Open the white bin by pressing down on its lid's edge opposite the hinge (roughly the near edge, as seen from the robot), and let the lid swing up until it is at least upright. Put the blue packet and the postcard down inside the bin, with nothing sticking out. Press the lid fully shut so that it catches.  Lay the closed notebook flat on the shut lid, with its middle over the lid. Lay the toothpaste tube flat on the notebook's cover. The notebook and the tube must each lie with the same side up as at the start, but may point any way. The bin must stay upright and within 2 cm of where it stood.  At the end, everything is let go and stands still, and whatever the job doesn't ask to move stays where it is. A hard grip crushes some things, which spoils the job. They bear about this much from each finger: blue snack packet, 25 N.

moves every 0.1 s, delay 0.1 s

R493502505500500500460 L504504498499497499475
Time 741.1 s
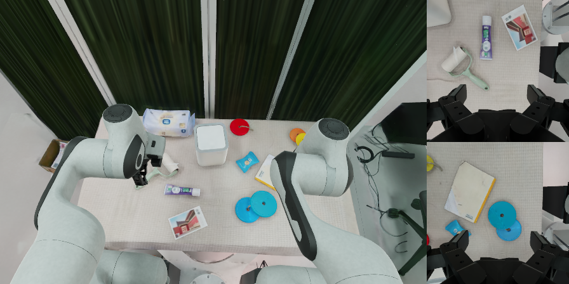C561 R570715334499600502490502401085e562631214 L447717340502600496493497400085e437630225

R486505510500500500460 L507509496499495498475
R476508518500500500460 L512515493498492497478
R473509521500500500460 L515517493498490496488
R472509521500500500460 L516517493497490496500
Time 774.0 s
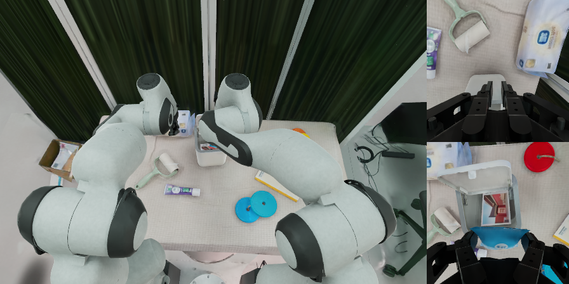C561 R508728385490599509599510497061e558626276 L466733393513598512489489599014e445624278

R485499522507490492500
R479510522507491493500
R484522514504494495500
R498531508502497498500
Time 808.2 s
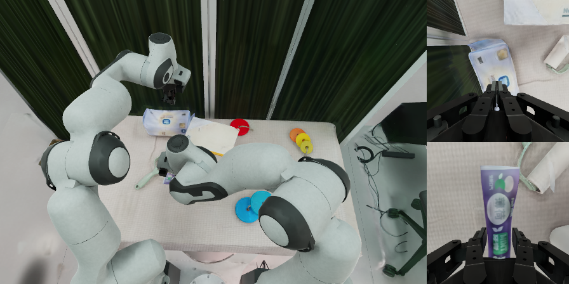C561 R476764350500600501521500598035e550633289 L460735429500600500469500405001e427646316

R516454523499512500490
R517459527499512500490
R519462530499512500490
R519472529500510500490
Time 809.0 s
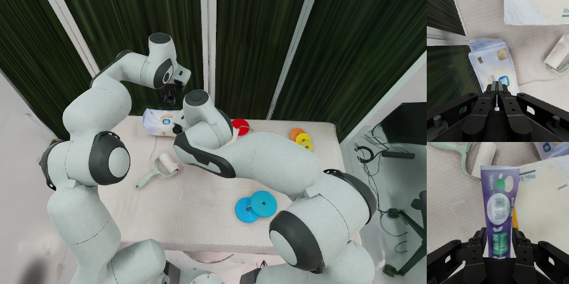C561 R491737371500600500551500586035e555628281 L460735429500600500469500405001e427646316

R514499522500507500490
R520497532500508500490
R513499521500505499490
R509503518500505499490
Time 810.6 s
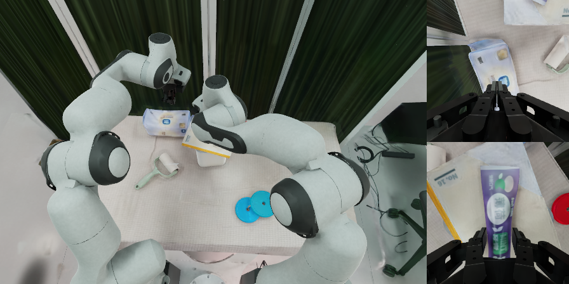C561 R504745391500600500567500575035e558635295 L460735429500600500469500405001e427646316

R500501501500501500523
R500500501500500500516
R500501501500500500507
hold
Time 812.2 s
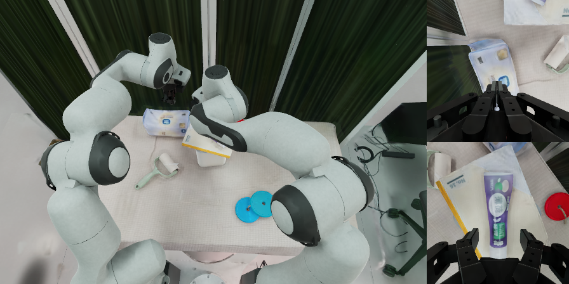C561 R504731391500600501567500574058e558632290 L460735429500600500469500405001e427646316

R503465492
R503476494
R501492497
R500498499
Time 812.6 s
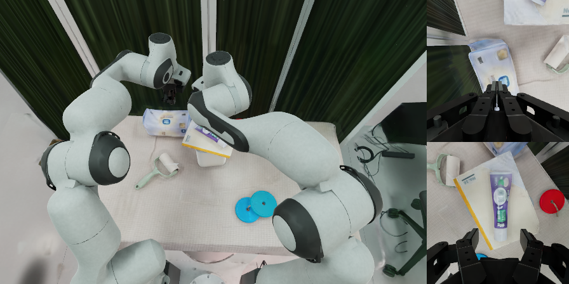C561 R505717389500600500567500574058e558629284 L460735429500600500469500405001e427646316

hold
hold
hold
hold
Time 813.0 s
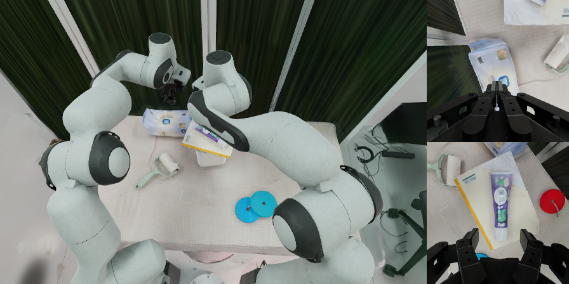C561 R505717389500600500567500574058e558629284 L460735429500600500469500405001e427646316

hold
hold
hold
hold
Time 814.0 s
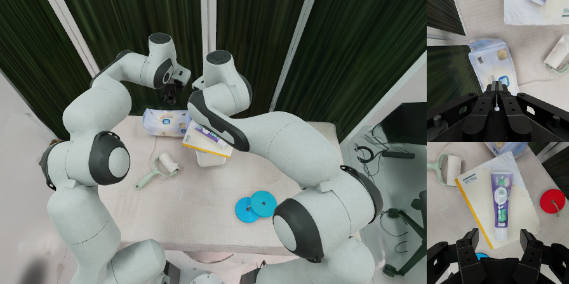C561 R505717389500600500567500574058e558629284 L460735429500600500469500405001e427646316

done
